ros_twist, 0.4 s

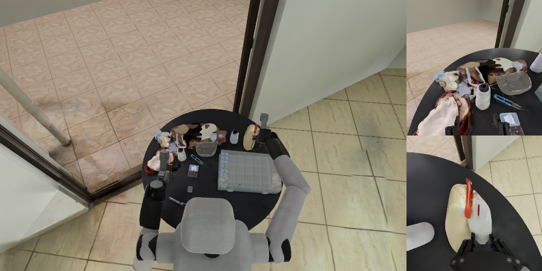R 661 -307 70, 43 -9 -90, -22 -98 0, 25. L 474 214 128, 82 -12 -55, -14 -99 1, 70. Camera -106 22 1327, 53 1 -85, 1 -100 -1

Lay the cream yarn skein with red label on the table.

right_twist: {linear: {x: 0.001, y: 0.002, z: -0.006}, angular: {x: 0.00, y: 0.00, z: 0.00}}
right_gripper: {position: 0.000}
left_twist: {linear: {x: 0.000, y: 0.000, z: 0.000}, angular: {x: 0.00, y: 0.00, z: 0.00}}
left_gripper: {position: 0.070}
